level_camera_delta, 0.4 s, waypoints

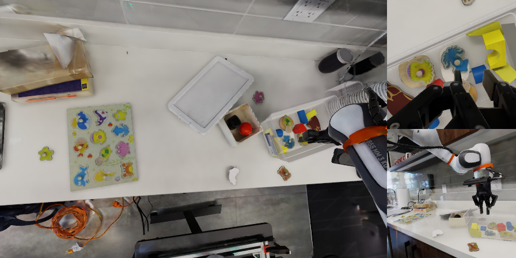R 528 574 69, 0 100 -6, -99 1 12, 31. Camera 700, 16 97 17, 99 -17 0

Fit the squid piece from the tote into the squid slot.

R512540509498499497499
